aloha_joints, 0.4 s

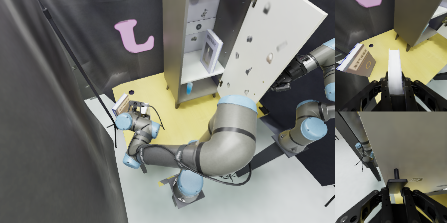R joints -46 -48 -130 -55 114 -28, 258 -165 522, 13 69 -71, 98 -18 0, 31. L joints -39 -82 -135 -47 53 81, 466 479 310, 52 -35 -78, -54 -84 1, 36. Camera -84 528 1173, 50 -20 -84, -36 -93 0
[-0.685, -1.433, -2.355, -0.827, 0.920, 1.414, 0.41, -0.810, -0.837, -2.272, -0.962, 1.996, -0.494, 0.36]

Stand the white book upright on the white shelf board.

[-0.876, -1.211, -2.355, -0.850, 0.976, 1.076, 0.00, -0.810, -0.837, -2.272, -0.962, 1.996, -0.494, 0.00]
